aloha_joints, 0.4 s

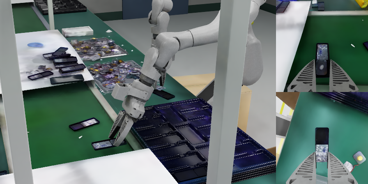R joints 39 -14 -129 -117 70 -49 18, 353 -25 43, 0 1 -100, 94 34 0, 39. L joints 4 47 67 -52 -78 53 4, 725 422 58, 50 1 -86, 0 -100 -1, 49. Camera 1126 1698 837, -33 -85 -40, -93 36 0
[0.076, 0.816, 1.177, -0.901, -1.358, 0.922, 0.075, 0.41, 0.681, -0.252, -2.252, -2.037, 1.213, -0.859, 0.322, 0.32]

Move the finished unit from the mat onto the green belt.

[0.075, 0.745, 1.212, -0.779, -1.308, 0.867, -0.001, 0.32, 0.678, -0.250, -2.252, -2.034, 1.210, -0.859, 0.321, 0.23]
